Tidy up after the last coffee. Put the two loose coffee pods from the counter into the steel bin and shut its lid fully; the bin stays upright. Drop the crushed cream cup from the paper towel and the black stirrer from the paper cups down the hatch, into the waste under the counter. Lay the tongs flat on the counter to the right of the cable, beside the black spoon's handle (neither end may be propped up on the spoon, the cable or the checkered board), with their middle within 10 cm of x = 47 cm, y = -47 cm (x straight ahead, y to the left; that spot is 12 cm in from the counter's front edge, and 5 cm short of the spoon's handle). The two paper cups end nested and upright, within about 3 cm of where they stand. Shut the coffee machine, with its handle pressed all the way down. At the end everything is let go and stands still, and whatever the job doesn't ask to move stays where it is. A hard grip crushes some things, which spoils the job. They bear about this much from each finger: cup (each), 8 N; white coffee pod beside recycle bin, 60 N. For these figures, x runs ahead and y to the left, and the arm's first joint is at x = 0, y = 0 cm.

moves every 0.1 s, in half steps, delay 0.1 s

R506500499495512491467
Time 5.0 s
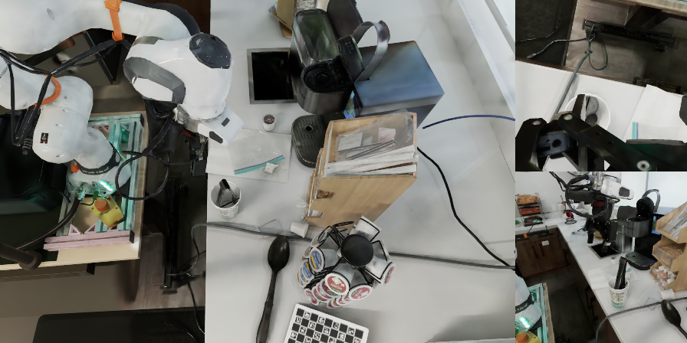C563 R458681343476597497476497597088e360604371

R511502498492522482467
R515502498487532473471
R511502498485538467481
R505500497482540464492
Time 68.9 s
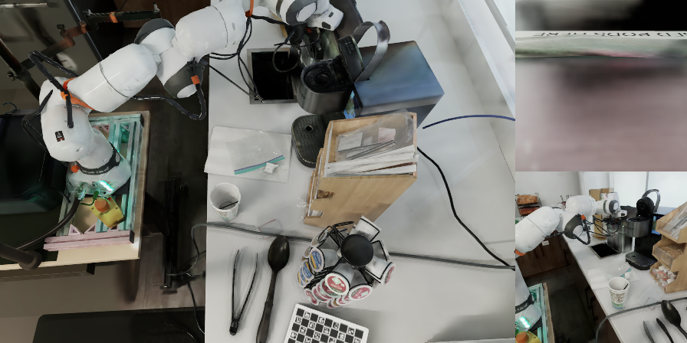C563 R553727479518598504482500598061e440666413

R467388491499500505460
R462388490499500505460
R462392494499500503462
R462396494498498501472e477426483
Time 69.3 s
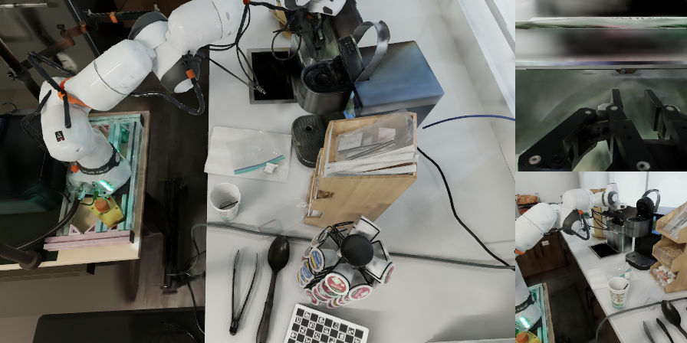C563 R552712478520598504483499599022e438660412

R461398493500498496483
R460400491499498491493
R469400486499498487500
R477402481502498483500
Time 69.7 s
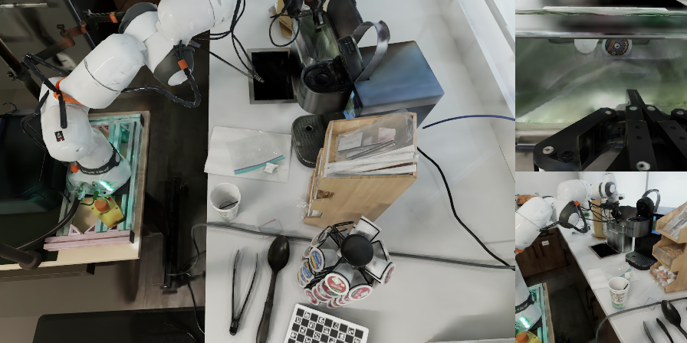C563 R551697480525597507481498598000e436651411

R490406478502498480500
R497410479503496477500
R500412479504494475500
R503412482503492473500
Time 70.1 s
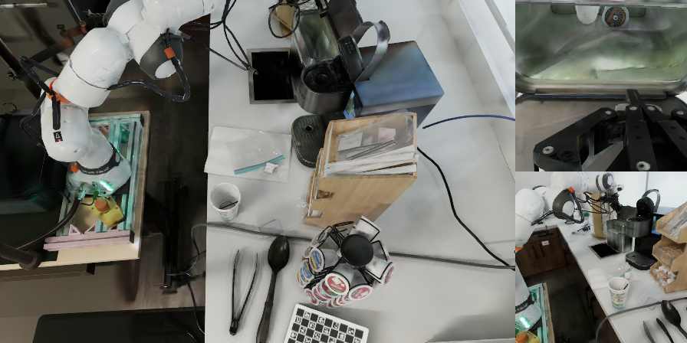C563 R553682479537592511478497598000e431640406

R503412482502492471500
R503410482500490472500
R507412484499490470500
R514414488501490469500
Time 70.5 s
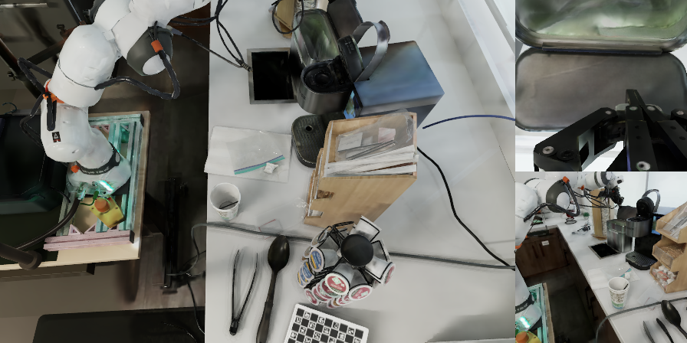C563 R558668479550585517475496597000e428634402

R530430492501492469500
R545444497503492468500
R562472503502494471500
R577494509503496473500
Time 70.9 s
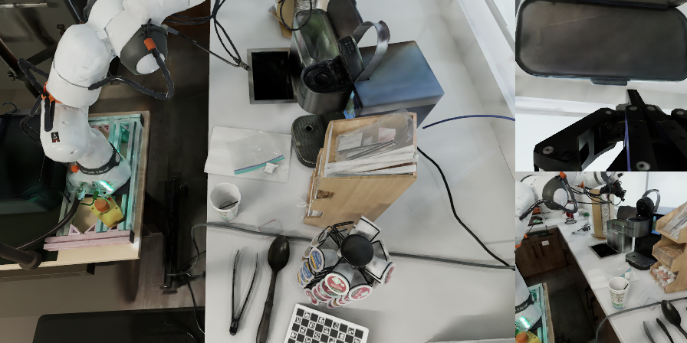C563 R564657478562576521471497596000e427632400

R584520514502498476500
R592534519501498478500
R580550523501498486500
R570558524501498490500
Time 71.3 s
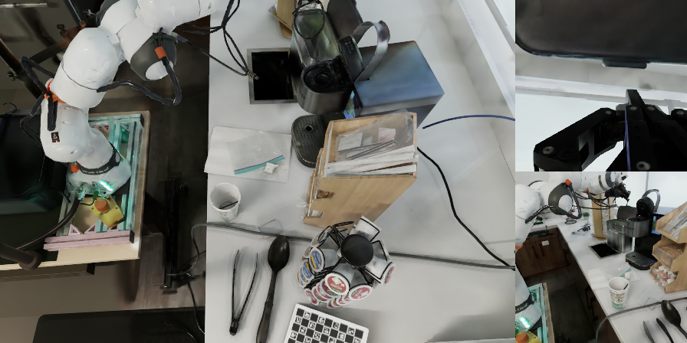C563 R575660478569569523470498595000e431638401

R555554524500498493500
R548546519499500494500
R533524513499500494500
R521506509499500494500e511542524
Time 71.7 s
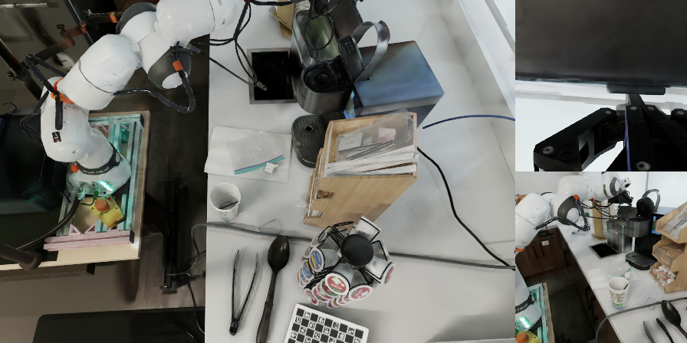C563 R582669480570567524469498595000e437649405

R510494506497500495500
R506488506
R487496505
R474508503
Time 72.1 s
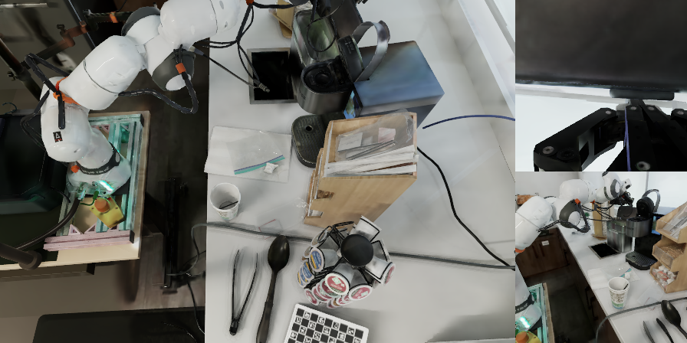C563 R584670481572566523470500595000e438652407

R456510496499500503500
R435508484497502506500
R420500474497504511500
R408498465494504513500
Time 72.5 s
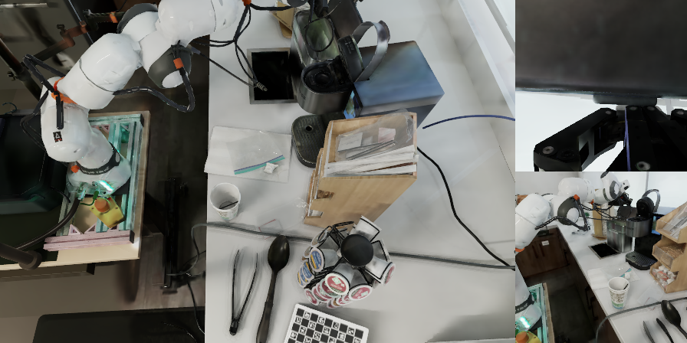C563 R581671483572565525468499595000e436648405

R400504463493504516500
R396510463492504518500
R392518465493504520500
R389524467492504523500
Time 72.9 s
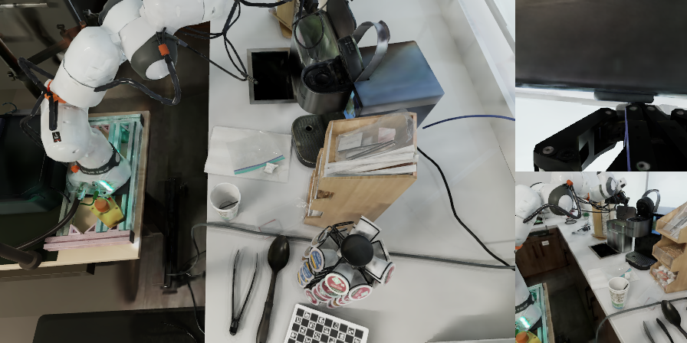C563 R573669481570568523468500595000e430636401

R386528467493504525500
R384530468492504526500
R387538468492502526500
R392544470490502527500
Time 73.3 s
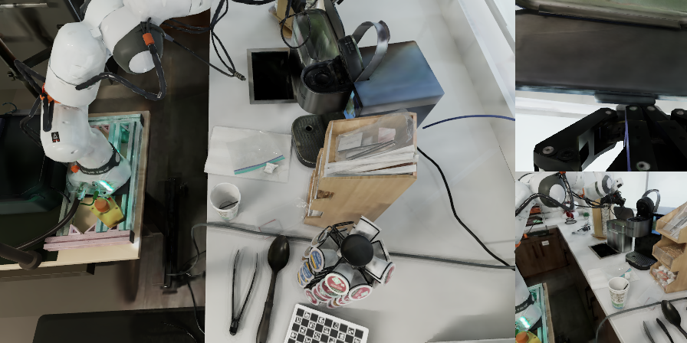C563 R563671479564574522468499595000e424628398

R401556472490502527500
R411562473492502526500
R421566476492502523500
R429566477491502521500
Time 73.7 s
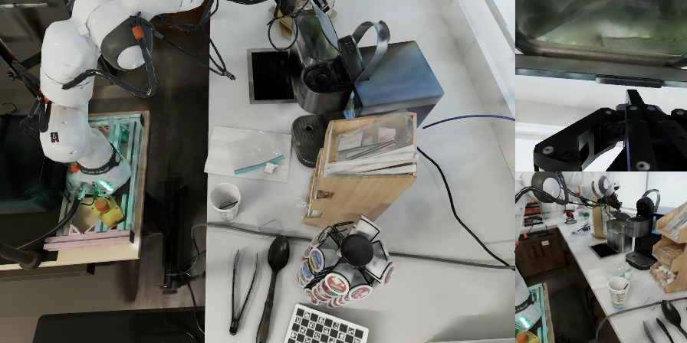C563 R553678477556581519469499595000e421624396

R437562479492500518500
R445554481495500515500
R453538483495500512500
R460532486496500509500
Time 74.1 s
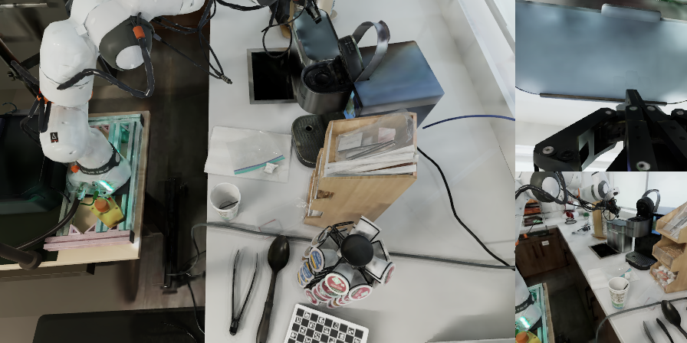C563 R549687476550585517469499595000e420624396

R463526489497500506500
R464524491499500505500
R467520491
R473518493
